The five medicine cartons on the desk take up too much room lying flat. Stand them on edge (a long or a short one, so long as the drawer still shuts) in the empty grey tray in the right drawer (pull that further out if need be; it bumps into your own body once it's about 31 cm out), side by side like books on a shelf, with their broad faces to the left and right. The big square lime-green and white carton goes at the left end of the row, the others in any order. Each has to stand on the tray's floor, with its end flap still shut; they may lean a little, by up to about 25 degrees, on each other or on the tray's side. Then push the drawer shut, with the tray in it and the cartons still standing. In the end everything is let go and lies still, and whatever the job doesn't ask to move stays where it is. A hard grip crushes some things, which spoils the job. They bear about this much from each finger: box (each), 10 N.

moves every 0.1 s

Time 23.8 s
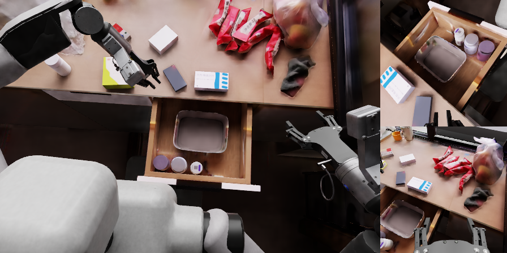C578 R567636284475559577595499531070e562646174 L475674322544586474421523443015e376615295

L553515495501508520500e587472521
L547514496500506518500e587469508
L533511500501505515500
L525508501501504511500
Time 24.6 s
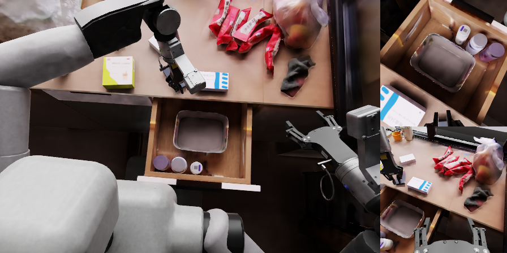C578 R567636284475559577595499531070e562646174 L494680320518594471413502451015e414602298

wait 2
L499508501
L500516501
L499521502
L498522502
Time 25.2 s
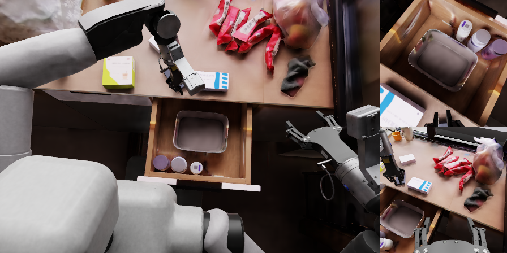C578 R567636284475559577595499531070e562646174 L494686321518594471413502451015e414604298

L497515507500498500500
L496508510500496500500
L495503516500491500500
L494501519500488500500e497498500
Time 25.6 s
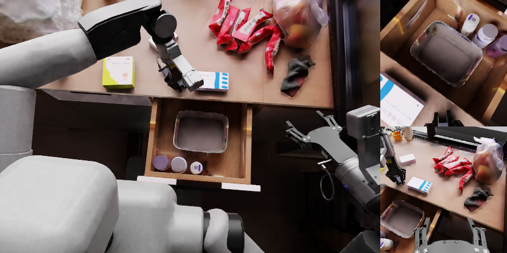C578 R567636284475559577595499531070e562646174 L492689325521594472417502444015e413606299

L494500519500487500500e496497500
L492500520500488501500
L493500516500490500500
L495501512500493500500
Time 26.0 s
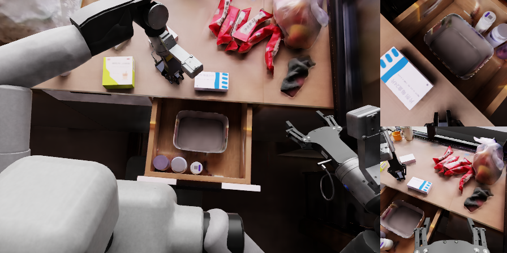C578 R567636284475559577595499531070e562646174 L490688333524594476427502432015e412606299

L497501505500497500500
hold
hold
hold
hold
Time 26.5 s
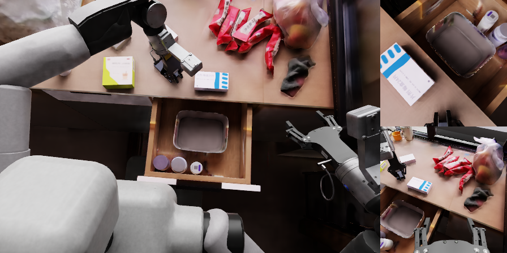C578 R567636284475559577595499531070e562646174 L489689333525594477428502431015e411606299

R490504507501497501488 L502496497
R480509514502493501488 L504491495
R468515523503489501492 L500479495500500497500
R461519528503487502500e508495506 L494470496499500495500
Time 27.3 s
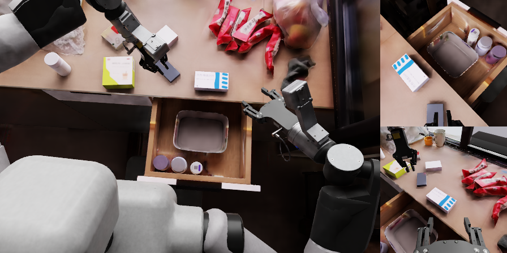C578 R540652305450551570581500558059e570645184 L476666332544586475430515430015e388597295

R450532530500488502500 L464465504499499485500e454492483
R449532529500489502500 L470472503499499489500e468492485
R448530529500491502500 L484486501500500495500
R448530528499493502500 L494496501
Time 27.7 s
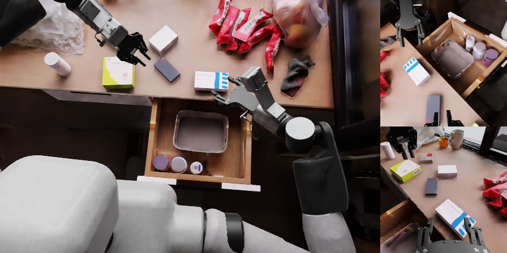C578 R519664318440548564574502568059e578639199 L467657333556579474434524429015e376596290

R446528526499494501500
R445527526500495500500 Le504492498
R447524523500496499500 Le505490497
R450524520499496498500
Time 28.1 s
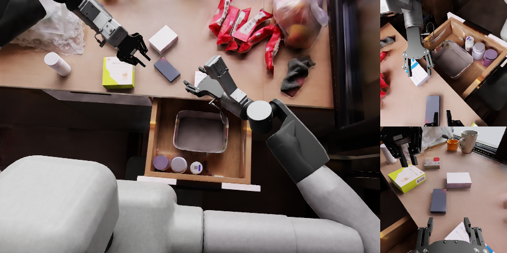C578 R498672330437546562571502571059e584625222 L467657333555579474433524429015e377594290

R458520515499497498500
R466518511499498498500
R481510505
R493504500 Le504493498
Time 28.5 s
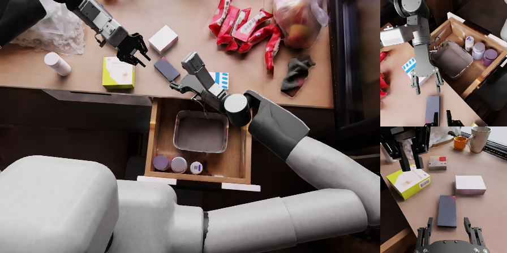C578 R487677334436547561569501572059e582616239 L467657333556579474433524429015e377594290

Le504493498
hold
hold
hold
R497504503500502500500
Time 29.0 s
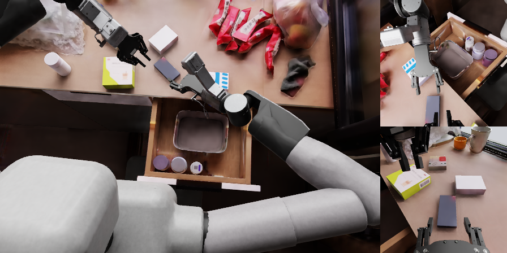C578 R487677334437547561570501571059e581616241 L467657333555579474433524430015e378592289

R493508505500503500500
R488514506500502500500
R487518508500502500500
R488519507
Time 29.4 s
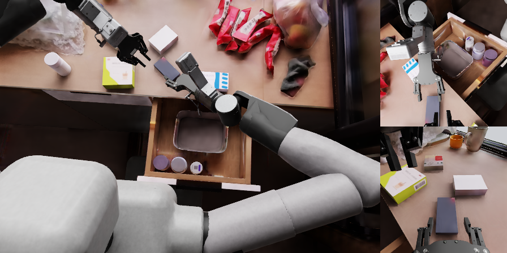C578 R484682338439547564573501569059e579615248 L467657333555579474433524430015e378592289

R490519506
R493515505
R495512503
R497506502
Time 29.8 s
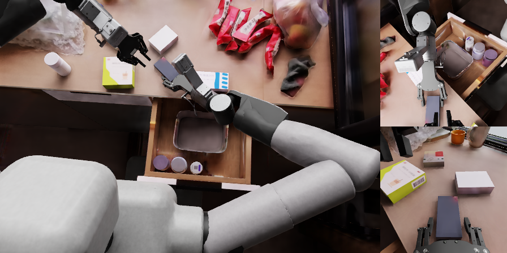C578 R481688340439547564573501569059e576616254 L467657333556579474433524430015e378592289

R499502500
hold
hold
R500499500500500500495
R500499500500500500495
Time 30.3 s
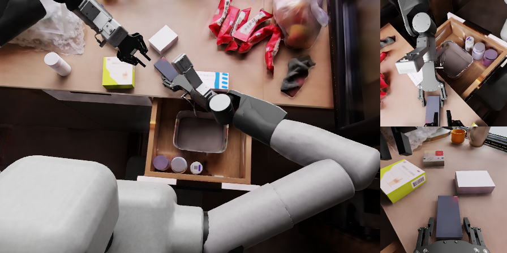C578 R481688340439547564573501569056e576616255 L467657333556579474433524430015e378592289

R500500500500500500494
R500500500500500500494
R500500500500500500494
R500500500500500500494
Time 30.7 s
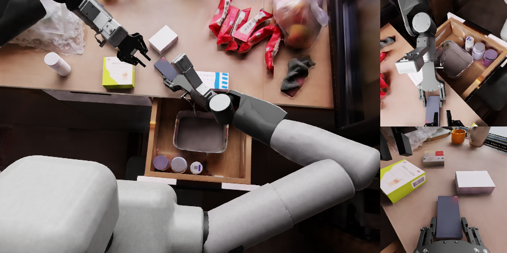C578 R481688340439547564573501569048e576616255 L467657333556579474433524430015e378592289

R500500500500500500494
hold
hold
hold
hold
R500500500500500500507
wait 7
R500498500
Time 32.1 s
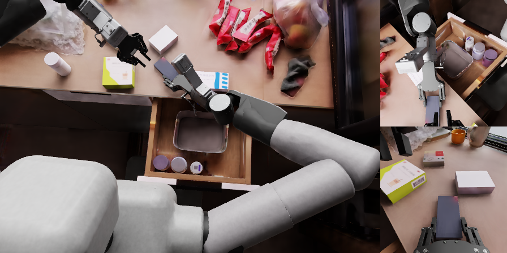C578 R481688340439547564573501569046e576616255 L467657333556579474433524430015e378592289

R500497500
R500490500
R500483500
R499478501
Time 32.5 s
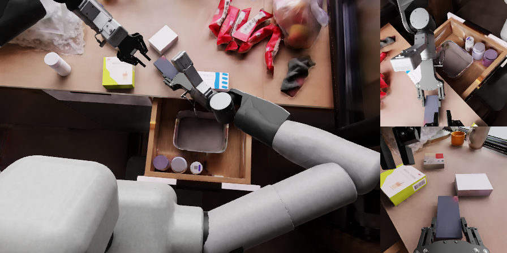C578 R481684340439548564573501569046e577615253 L467657333556579474433524430015e378592289

R499477501
R499485501
R500494501
hold
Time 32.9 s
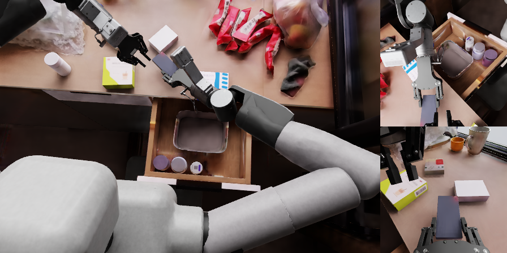C578 R481679340439547564573501569046e577614251 L467657333556579474433524430015e378592289

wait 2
R502500498506500497500
R504500496512499493500
R505501492517499490500
R506500491522499487500
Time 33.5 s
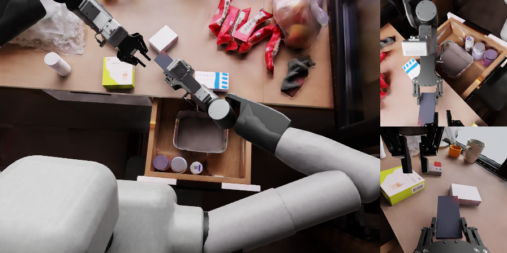C578 R483678339444539573570476567046e578615249 L467657333556579474433524430015e378592289

R506500487524499486500
R507499486525499485500
R507499485525498483500
R507499485526499482500
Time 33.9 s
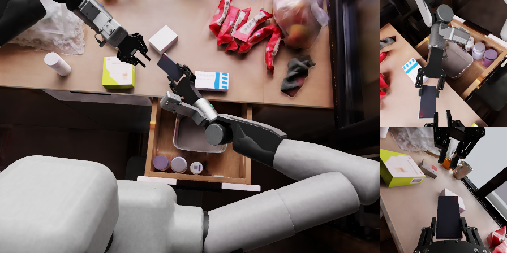C578 R486675334450519584558435549046e579618248 L467657333556579474433524430015e378592289

R507497485526498481500
R505498484525497480500
R507497486524497479500
R507498485524496478500
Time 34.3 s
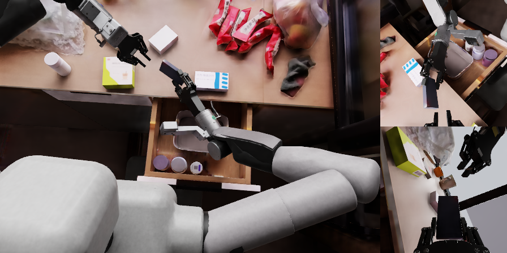C578 R488672328448501586531407520046e579620247 L467657333556579474433524430015e378592289

R509496486524494477500
R510497486522494477500
R512497487521493476500
R511497487521492475500
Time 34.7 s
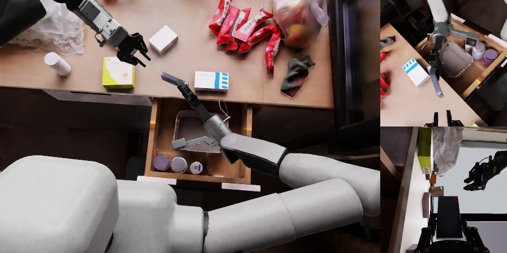C578 R491671321437493577496401488046e581618241 L467657333556579474433524430015e378592289

R513496489520491475500
R512497488518490475500
R514497489517489475500e503487471
R514497489517487475500e497473488
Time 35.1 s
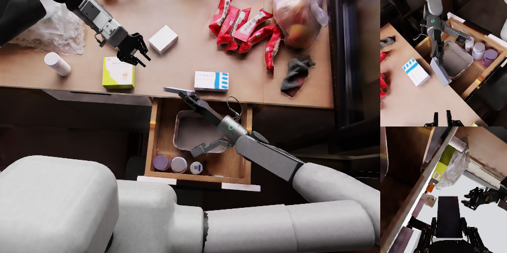C578 R495672314423501563467415460046e582612232 L467657333556579474433524430015e378592289

R515498490516485475500
R515502487515483473500
R516507485513482472500e487462501
R517509484512482472500e488469494
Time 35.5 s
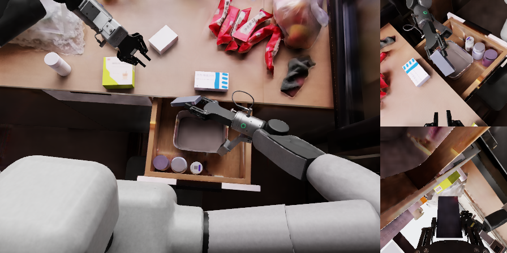C578 R500674307413522543453441434046e577596233 L467657333556579474433524430015e378592289

R520508486512482473500
R521510485510481472500
R523512484509480472500e491481490
R525513484508480473500e498493481
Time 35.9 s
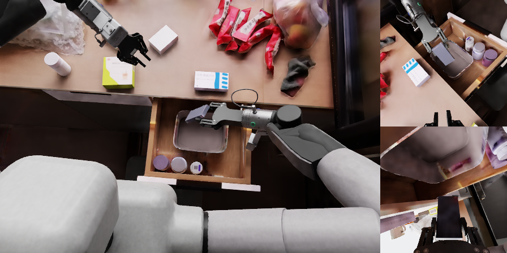C578 R509680299418552522458471414046e573586231 L467657333556579474433524430015e378592289

R527510487508480474500
R528509486508480473500
R529509486507481474500e500499481
R527506486506483476500e502502481
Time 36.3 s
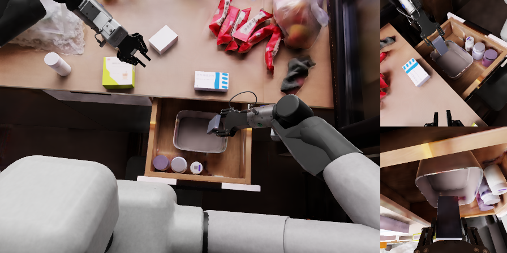C578 R521685292440580507478492403046e572584224 L467657333556579474433524430015e378592289

R521503491505487481500
R517501493504489485500
R511501495502494491500e501502493
R502499499e503505495
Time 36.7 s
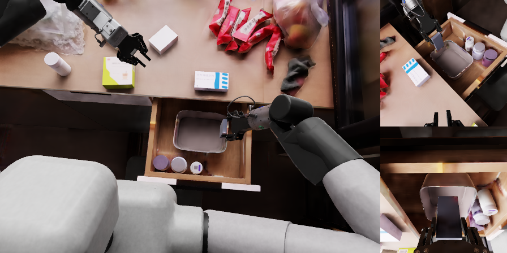C578 R527686289454589505490500400046e572584220 L467657333556579474433524430015e378592289

hold
hold
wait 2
R500506499
R499511498500500501500
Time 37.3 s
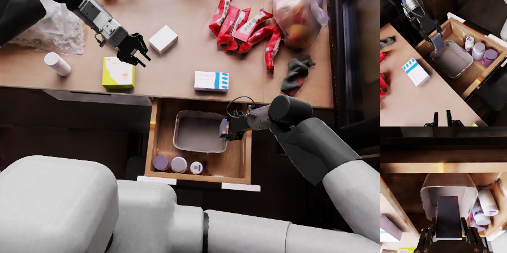C578 R527687289454589505490501400046e573586220 L467657333556579474433524430015e378592289

R498520498499501502500e515526500
R498527498e519534500
R496529500
R498531500
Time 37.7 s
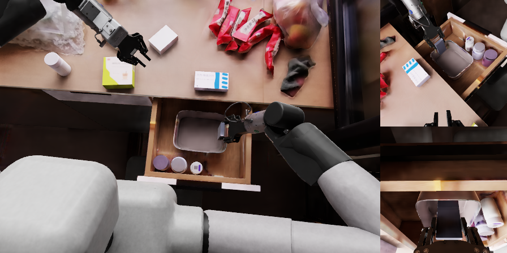C578 R527698289453588505490500401046e578596221 L467657333556579474433524430015e378592289

R499527499
R498521499
R499514500
R500509500
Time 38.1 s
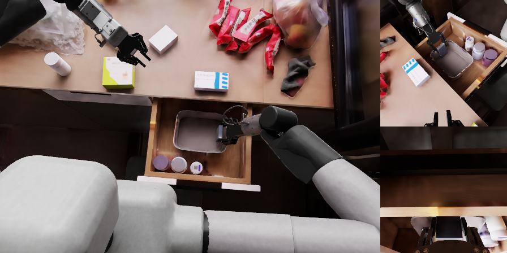C578 R526705289453588504490499401046e581602224 L467657333556579474433524430015e378592289

R501504500
hold
hold
hold
R500500500500500501514 L513505500498495498540
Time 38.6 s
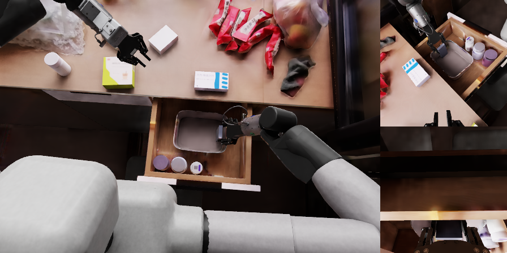C578 R526706289453588504490499401048e581603224 L468657333557578475435524428021e378592290

R500500500500500501512 L527510499495491497540
R500500500500500500508 L540518495491487496540
L550522495490483494525
R500495500 L555526493488481493513
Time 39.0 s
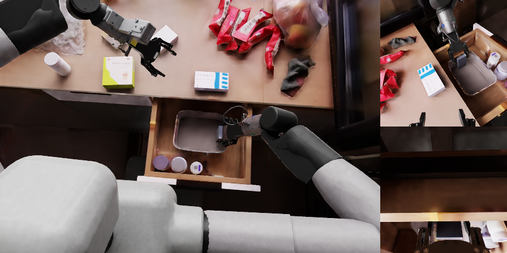C578 R526706289452588505489499401057e581602224 L486663334568570481455520413067e383596293

R500491500e496487501 L559527493487480492505
R500483500e493482498 L557527492488481493500
R501477500 L554525492488482493500
R501476501 L543521492490486495500e515529511
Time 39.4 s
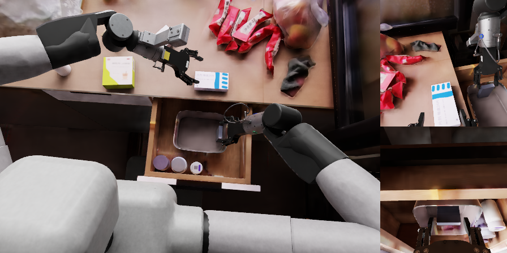C578 R526699289452588504489499401057e579597223 L508673333580560492484508402070e390604298

R502479501 L534518493492489496500e513527509
R501488500e500500491 L520508495495494497500
R501496500e502505494 L506504495
R498499501
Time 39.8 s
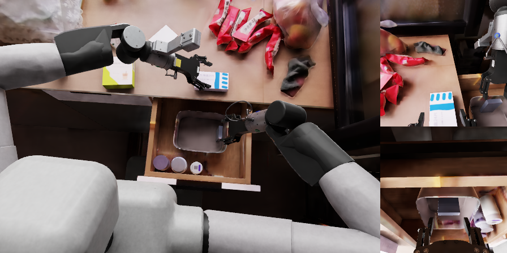C578 R526695289453588505489499401057e578595220 L515676331582557495491503400070e393610300

hold
hold
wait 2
R501496501496506504487 L502505500
R503491503492511508487 L504510500
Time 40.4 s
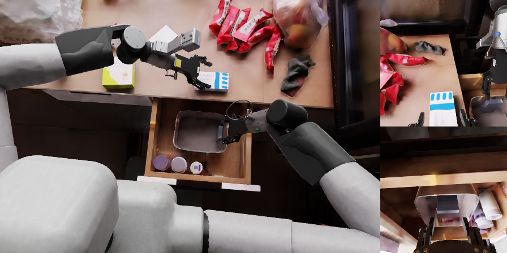C578 R526693289449586503484494401050e579596220 L515677331582557495492503400070e393611300

R507487508488517512492 L506516499
R507484511485522515500e507519496 L507520499
R508482512483525516500e507518496 L506520499
R507480513483526518500 L506518499
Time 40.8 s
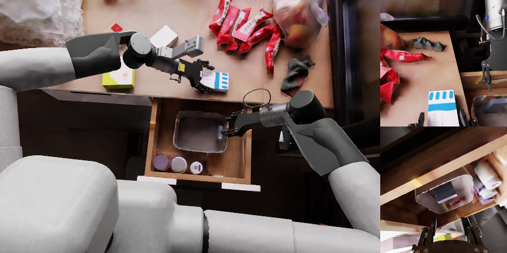C578 R528686292432573504459465416046e580601219 L518684331582557495492503400070e396615301

R509481512484524517500 L504514499
R509483510484523516500 L503511499
R507487509487519512500 L502506500
R507490507490515509500 L501502500
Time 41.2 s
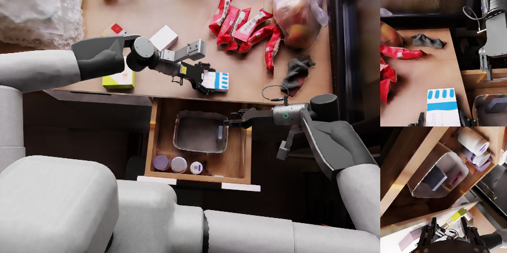C578 R530679296419558512447439441046e581602219 L519687331582557495492502400070e398617301

R505494504495508505500
R504499501
hold
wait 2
R502496502497505503500 L500500500501501500495
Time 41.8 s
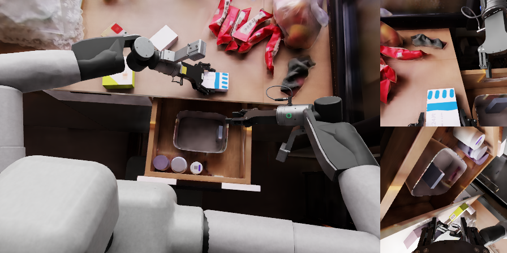C578 R531678297418555515446435446046e581602218 L519687331582557495491503400069e398617301

R503493504493509506500 L500500500500501500495
R505491506490513509500 L500500500500500500494
R506488507488517511500 L500500500500500500494
R507487507486519512500 L500500499500500500494
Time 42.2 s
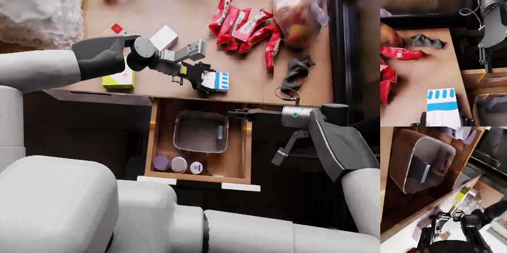C578 R532673299414545525449420469046e580600217 L519687331582557494491503400062e398617301

R508485507485520513500e497495490 L500500500500500500494
R508485507484521514500e497495488 L500500500500500500494
R507484508485521515500
R506486507486519513500 L500499500
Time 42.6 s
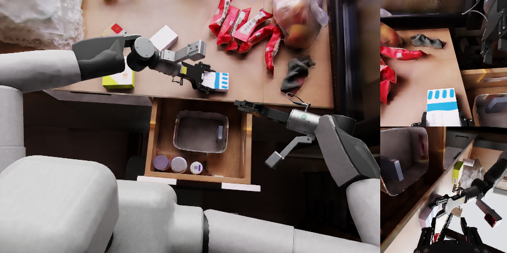C578 R535666304416534543464407503046e578596214 L519687331582557494491503400059e398617301

R505489505487517511500 L500498500
R504492502489513508500 L500491500500500500507
R503495500491509506500e496495491 L500484500
R502498500495505503500e501504490 L500478500e493495499
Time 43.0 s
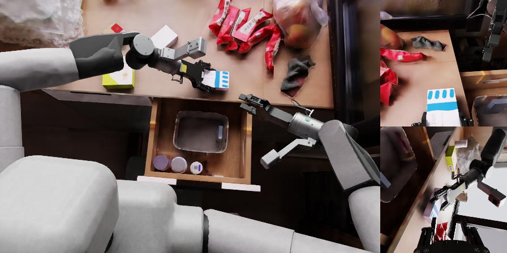C578 R537663305421531552477405522046e576591212 L519683331582558494491503400059e397615301

R500498501 L500477500e492495499
L501485500
L501494500
hold
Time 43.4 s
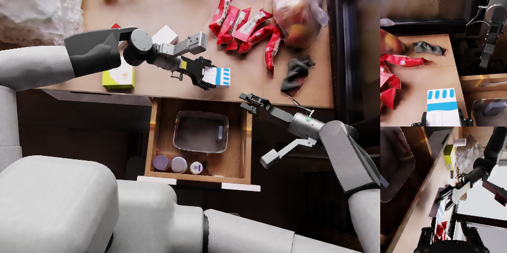C578 R537662305421531553477405522046e576592211 L519679331582557495491503400059e395614301

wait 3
L500500498500495500500
L499500496500490500500
L499501490500487500500
L499501488500484500500
